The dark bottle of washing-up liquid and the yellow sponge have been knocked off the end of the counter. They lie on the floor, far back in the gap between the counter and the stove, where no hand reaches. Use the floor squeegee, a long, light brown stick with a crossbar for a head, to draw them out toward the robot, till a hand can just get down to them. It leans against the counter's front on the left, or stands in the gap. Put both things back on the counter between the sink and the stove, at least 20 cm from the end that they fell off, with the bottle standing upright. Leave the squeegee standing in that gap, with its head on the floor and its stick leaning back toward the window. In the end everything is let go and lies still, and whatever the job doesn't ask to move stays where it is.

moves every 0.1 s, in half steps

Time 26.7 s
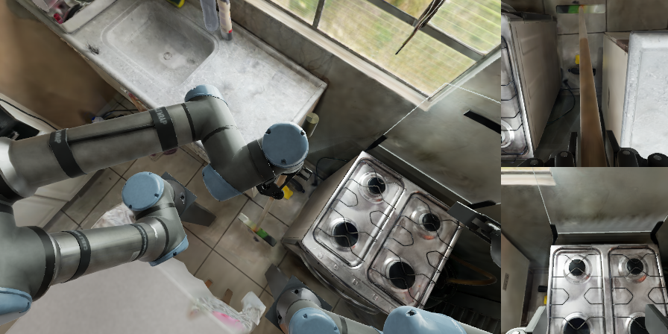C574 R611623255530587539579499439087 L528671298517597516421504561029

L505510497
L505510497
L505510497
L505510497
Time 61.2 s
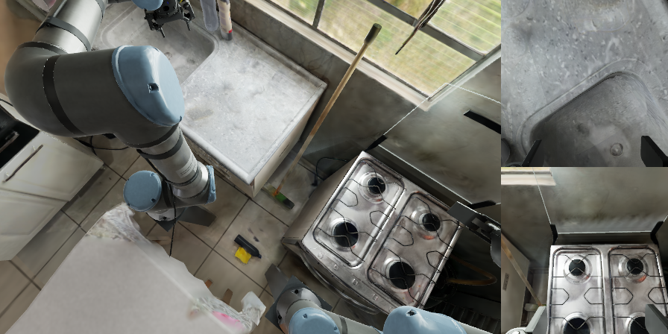C574 R611623255530587539579499439087 L430676420500600504406501465088

L263480405498444501500
L266482384498442501500
L316486403499454498500
L318486387499452498500
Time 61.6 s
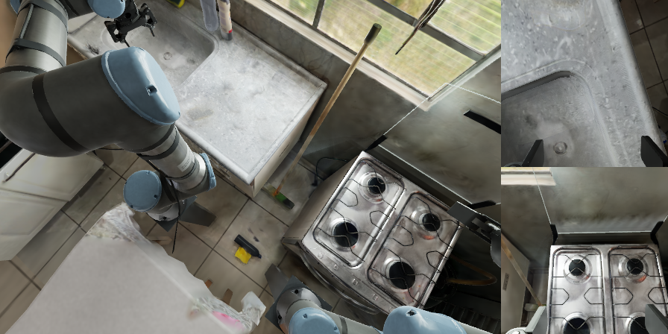C574 R611623255530587539579499439087 L403674409499600503417501445088

L331488381499452498500
L340490373499452498500
L357492377499454498500
L384496392500460500500
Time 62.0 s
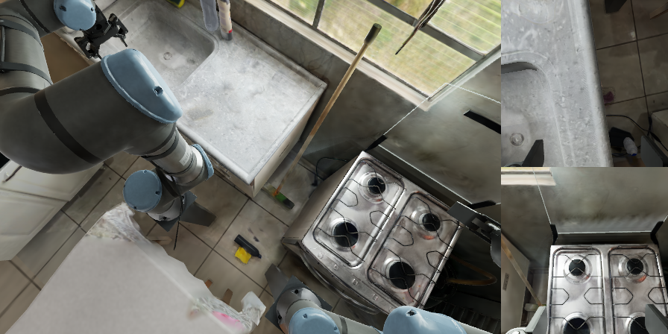C574 R611623255530587539579499439087 L384673394499600502429501430088

L417496418500470500500
L448498446500480500500
L471498467500488500500
L486498483
